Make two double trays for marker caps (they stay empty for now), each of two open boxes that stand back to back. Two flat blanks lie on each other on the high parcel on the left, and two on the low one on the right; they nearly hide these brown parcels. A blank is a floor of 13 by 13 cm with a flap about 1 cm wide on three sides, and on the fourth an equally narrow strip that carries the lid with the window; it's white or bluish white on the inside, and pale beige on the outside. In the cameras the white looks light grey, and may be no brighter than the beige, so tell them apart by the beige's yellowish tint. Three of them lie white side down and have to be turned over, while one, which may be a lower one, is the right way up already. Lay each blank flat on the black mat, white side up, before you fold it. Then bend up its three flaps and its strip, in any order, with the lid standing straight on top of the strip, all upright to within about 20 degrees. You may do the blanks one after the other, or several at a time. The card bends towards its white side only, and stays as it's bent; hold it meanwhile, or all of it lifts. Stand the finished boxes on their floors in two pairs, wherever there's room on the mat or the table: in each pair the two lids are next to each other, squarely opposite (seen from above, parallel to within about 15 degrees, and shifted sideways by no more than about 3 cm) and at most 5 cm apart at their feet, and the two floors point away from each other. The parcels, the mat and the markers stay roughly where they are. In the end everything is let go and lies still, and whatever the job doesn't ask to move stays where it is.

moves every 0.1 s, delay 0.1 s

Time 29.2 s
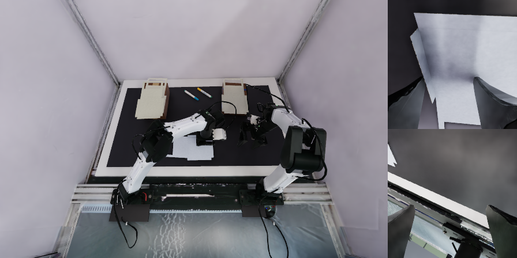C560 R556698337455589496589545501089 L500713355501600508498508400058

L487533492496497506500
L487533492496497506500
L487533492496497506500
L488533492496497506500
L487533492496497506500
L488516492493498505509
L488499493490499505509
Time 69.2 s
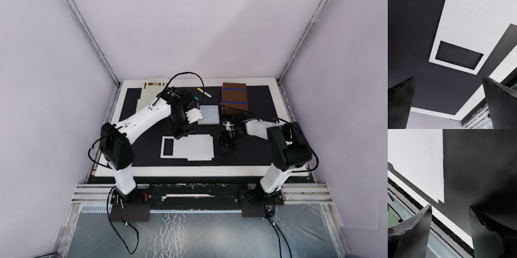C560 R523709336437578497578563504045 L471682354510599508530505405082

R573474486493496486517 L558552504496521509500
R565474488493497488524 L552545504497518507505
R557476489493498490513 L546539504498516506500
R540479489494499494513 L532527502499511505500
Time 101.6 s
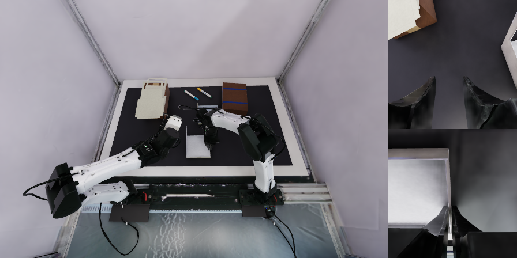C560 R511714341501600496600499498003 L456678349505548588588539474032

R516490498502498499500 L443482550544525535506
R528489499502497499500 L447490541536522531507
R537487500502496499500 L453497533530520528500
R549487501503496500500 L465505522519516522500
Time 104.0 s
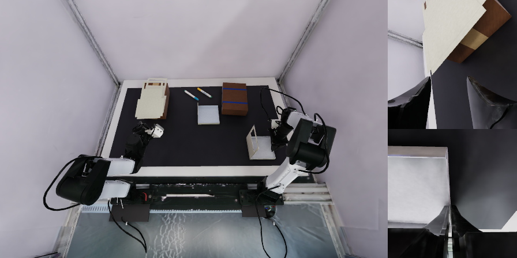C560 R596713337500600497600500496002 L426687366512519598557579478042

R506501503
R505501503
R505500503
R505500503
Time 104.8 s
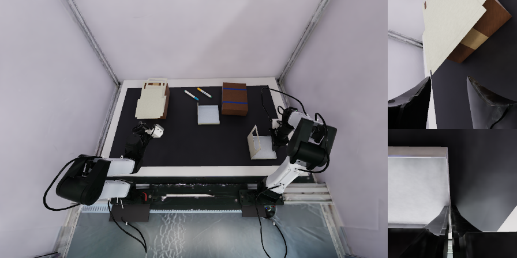C560 R598714338500600498600500497002 L426687366512519598557579478042

hold
hold
R500501499499500499516 L498498501501499505500
R500501498499500500516 L496496502502498509500
R498496496498500500512 L495495505503498516500
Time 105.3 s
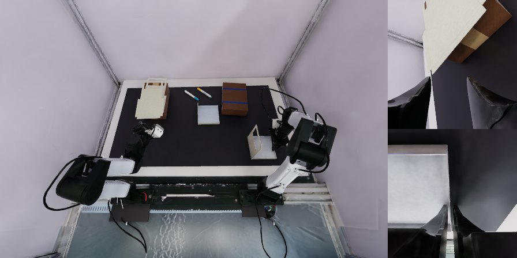C560 R598714338501600497600499497011 L426687366511519598555580478042

R497490493497500501500 L494493507504498522500
R496480493497500501512 L495491510505498527500
R496471492497500502512 L496487512507498530500
R494466489496500502509 L498486514508499530500
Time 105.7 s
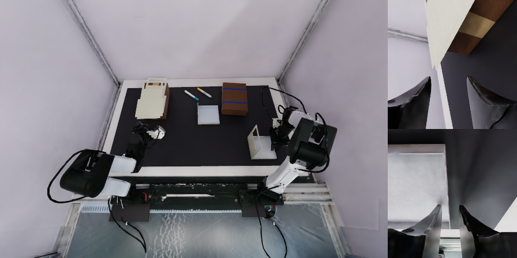C560 R599712339501600497600499497024 L423689367505522597538590478042

R493463486495500502500 L499484516508499530500
R491447483495500503500 L500484517508499526500
R490433480494500503500 L502484518508500523500
R488420488499498503500 L503487519508501516500
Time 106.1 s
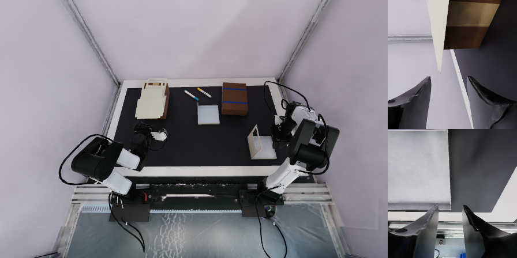C560 R599702338500600494600500497029 L423691370499521598511597479042

R486416494503496503500 L504491521507501511500
R476427505511490505507 L504492523507501505500
R466441514518484506507 L504491525507501501500
R450458520523477508512 L502491523506500500500
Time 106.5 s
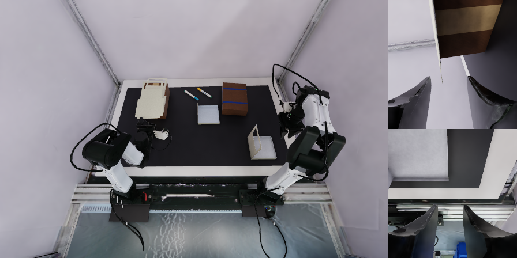C560 R599680342502600503600498501032 L424692375498519598499598480042

R440466525528472509507 L501492522506500499500
R440471523527473508511 L503494517505501499500
R444477520526475508506 L503495514504502499500
R457487511518481506507 L504494509503502499493
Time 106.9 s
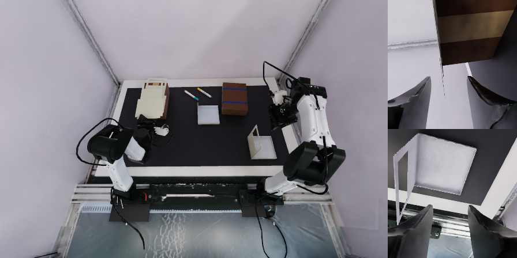C560 R585669348494596526597499525045 L423693380496517598499599483042

R469494505511487505500 L505492508503502499493
R480498502506492504500 L505492507503502499495
R486499501504495504500 L505493506503502499500
R489499500504496503500 L505493506503502499500
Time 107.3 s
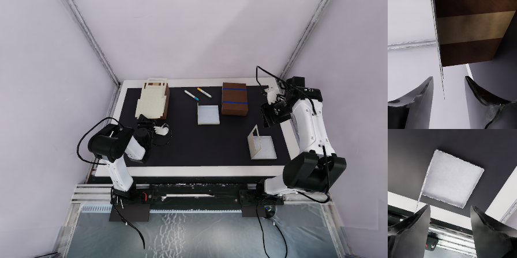C560 R578667350488593534593498536049 L423692381496517599499599483036

R490499499503497503500 L505493505503502499500
R490499498503497503500 L505494505503502499500
R490499498503497503500 L504496503
R491498498503498503500 L503498501
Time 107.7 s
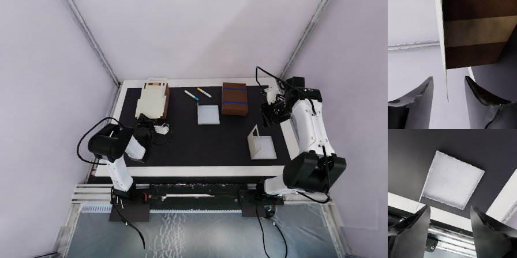C560 R577667350488593535593498537049 L423691382497515599499599485036

R493498499502498502500
R497498501
R499501501
hold
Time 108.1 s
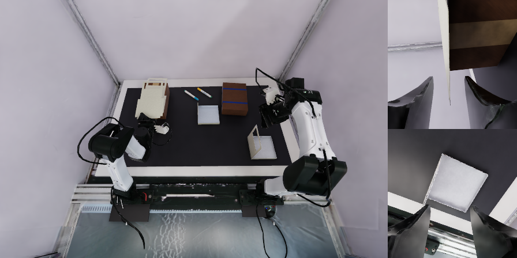C560 R575666350485592537592500539049 L424691382498514599500599486036

hold
hold
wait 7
L499499500499500500486
L499497500500500500486
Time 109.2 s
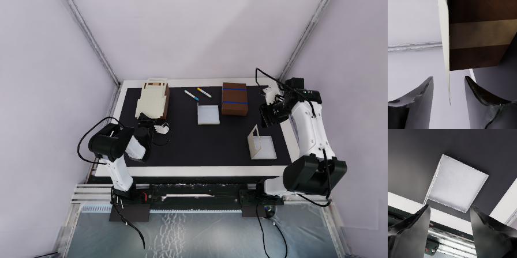C560 R575667350484592537592500539049 L424691382498514599500599486034

L500491500502500500479
L501486500505500500488
L500482500506500501486
L500478500507500501493
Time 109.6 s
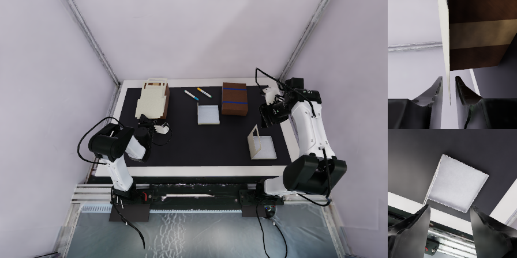C560 R575667350484592537592500539049 L424690382498513599499599487010

L499472500507499501491
L499467499508500500500
L499459496510499500500
L499459492510499499500
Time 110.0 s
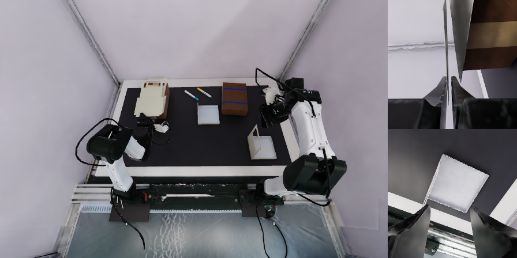C560 R575667350484592537592500539049 L424685382498507600499600493002

L500472492506500500500
L498486493
L497498494
L498503495497499501499
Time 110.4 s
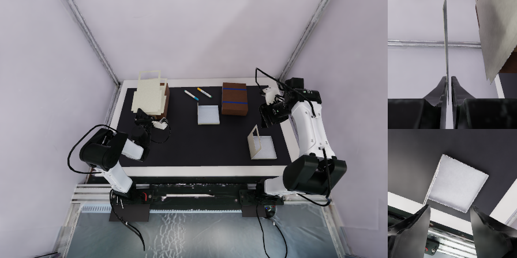C560 R575667350484592537592500539049 L424675382498498600500600502001

L498503495497499501499
L498503495
L498501496
L498499497
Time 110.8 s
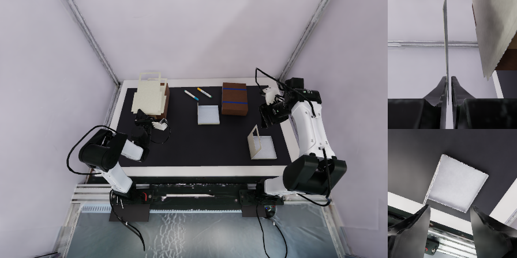C560 R575667350485592537592500539049 L424676381498500600499600500001

L499499499
hold
hold
hold
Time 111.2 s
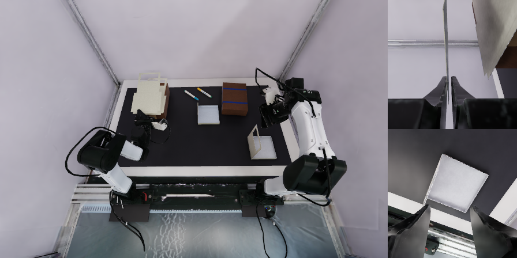C560 R575667350485592537592500539049 L423676380497501600499600499001

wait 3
L502501499500502494499
L504503497498504489499
L506500493497508478499
L509496489497511470499
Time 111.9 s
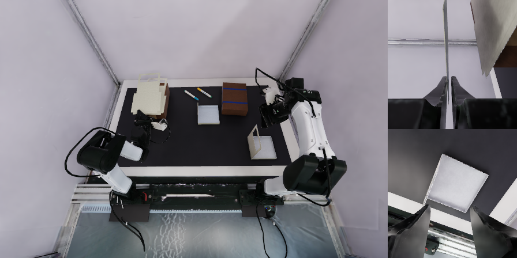C560 R575667350485592537592500539049 L423676380498502600503600498001

L513491483495514459499
L515492480492517452499
L517494476487519449499
L521498473483522447499
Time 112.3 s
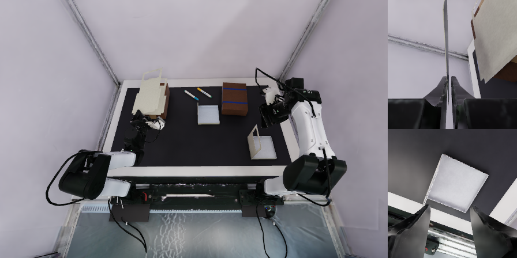C560 R575667350485592537592500539049 L425667374509498600537593498001

L526502472478526448499
L529505471475530448499
L529500472475532450499
L531489472477533450499
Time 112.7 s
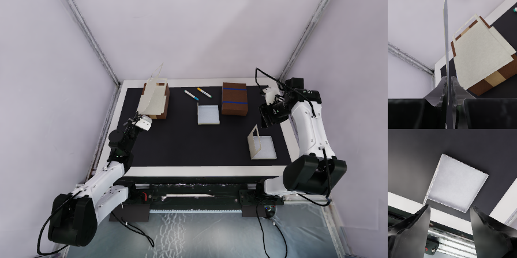C560 R575667350485592537592500539049 L426660365528497596574565480001

L530477472479534450499
L529470470481534451499
L526473470479533454499
L525477470478532456499
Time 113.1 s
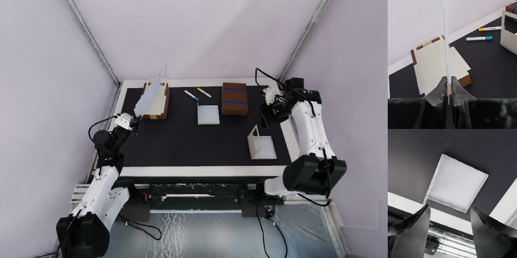C560 R575667350485592537592500539049 L429655359549494587586522453001

L526485471474531461499
L525491473470529465499
L527500474465530471499
L528505475462530475499
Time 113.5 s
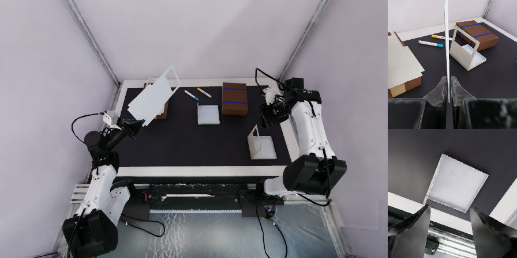C560 R575667350485592537592500539049 L434653352566491575572479434001

L529511476458530478499
L530514476456530480499
L531513476456531481499
L531511476457532481499
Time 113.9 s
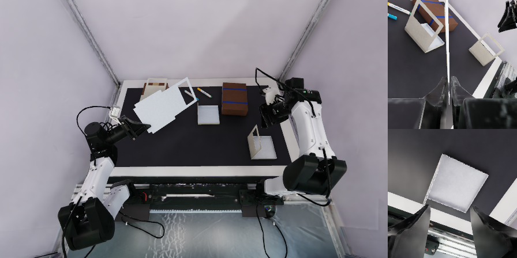C560 R575667350485592537592500539049 L442658347582501557547442433001

L529511478459531482499
L528513480460529483499
L527519484465525487499
L527523487469522490499
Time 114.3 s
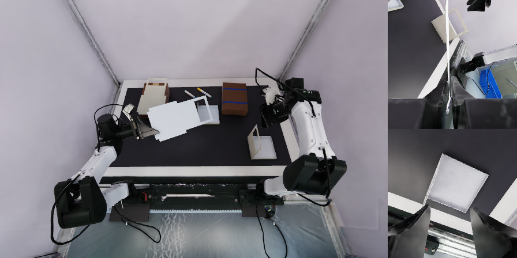C560 R575667350485592537592500539049 L452665342595505531519414453001

L525531492476518495499
L524538495480515498499
L524543498484512501499
L524547500486510502499
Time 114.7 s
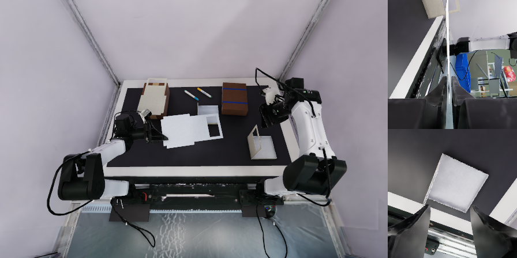C560 R575667350485592536592500539049 L461677339599507513510403477001

L523548502488509503499
L522548504489508504499
L519541505491507503499
L517535505493506502499
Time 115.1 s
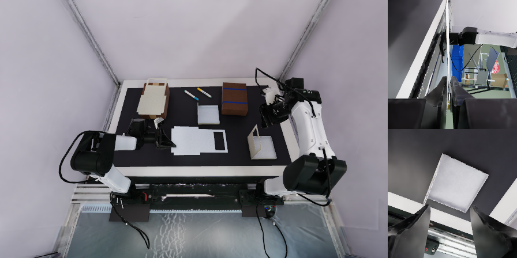C560 R575667350485592536592500539049 L468694336599513501513401495001

L512526504495504502499
L508521503496503502499
L503519502497502506514
L500521501497501509511
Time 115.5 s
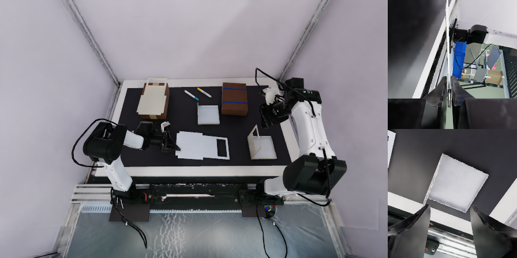C560 R575667350485592536592500539049 L472703336599517496517401501002

R495501500500499498500 L497527498496501516517
R491502499499497497500 L496532495495501520507
R476504499497491494507 L495532495494501526506
R464506498496487493507 L494530495494501529500
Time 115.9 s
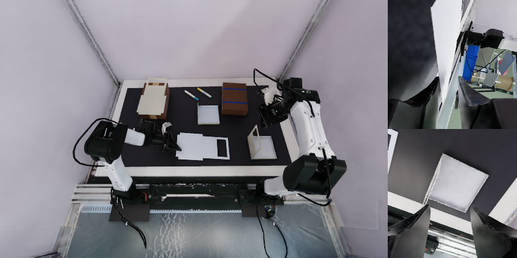C560 R574667350485592536591498541050 L472709337595531497531405500018

R446510497494480490512 L495521496496501529507
R436512497493476489508 L495512497498501529506
R427513498493473487513 L494502498500502521506
R425511500493471487508 L492500498499502516500
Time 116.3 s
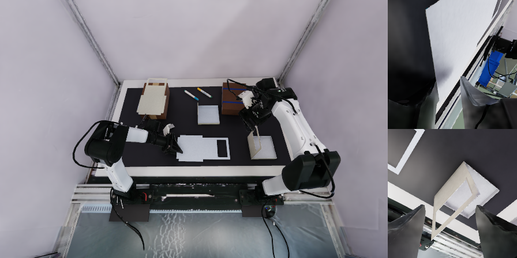C560 R555670349486595526577494564063 L471714336584554495554416500025

R425512502495472488512 L482501494497502517506
R426515502495473489507 L475501490495503520505
R430523502496475489511 L462497488496504523514
R431529503497475490506 L452493487496506523512
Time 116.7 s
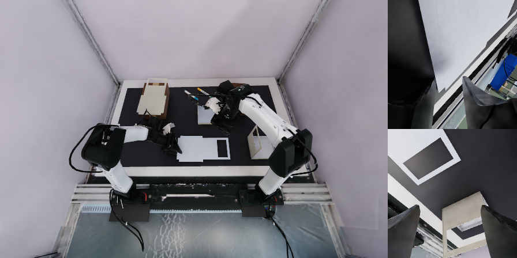C560 R529676349489598515550493586076 L468713336574567494567426497032

R436539502497477491508 L439487489496506521524
R439544501497478491500 L431482490496506518517
R442548501497479492507 L427478491496505515527
R442548503498480492500 L428475492497504514517
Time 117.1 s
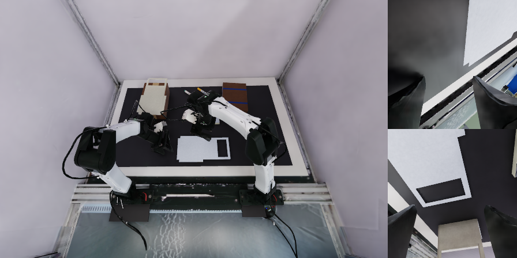C560 R508689348496600506526495596085 L452710337560580494580440495059

R448542503499482494505 L436476494497503512524
R455536503500485495500 L443477495497503510513
R469524502500490497500 L460481497498501506513
R479514503501493498500 L473485499498500503505
